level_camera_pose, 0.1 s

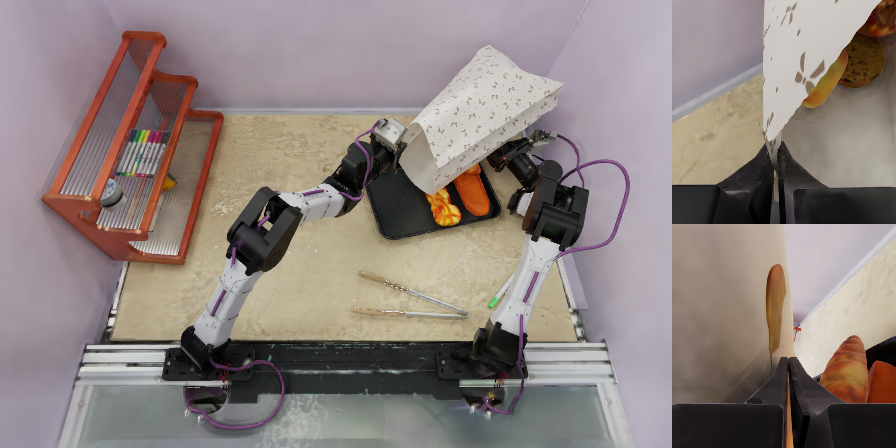R 399 867 712, -54 -14 83, 10 97 23, 0. L 173 820 666, 68 0 73, 73 -1 -68, 4. Camera 977, 0 88 47, 100 0 0
R600717428446486583510597523000 L543705416568500573573499432004

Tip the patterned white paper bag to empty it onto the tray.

R599712430446482582518593532000 L543706417573491568568500427000
